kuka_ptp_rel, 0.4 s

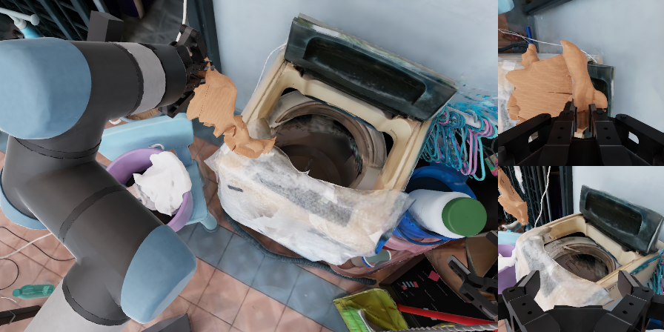R joints -223 -116 112 -69 -25 -109, 443 -364 1077, 71 57 -41, 63 -78 0, 85. L joints -237 -90 70 -112 -83 -97, 610 156 1243, 64 -23 -74, 69 -25 68, 11. Camera 326 27 1666, 32 6 -95, 18 -98 0

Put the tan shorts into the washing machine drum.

L: PTP_REL {A1 -9.98, A2 9.41, A3 -8.57, A4 -0.70, A5 13.24, A6 -12.43}
L: GRIP(0.4)
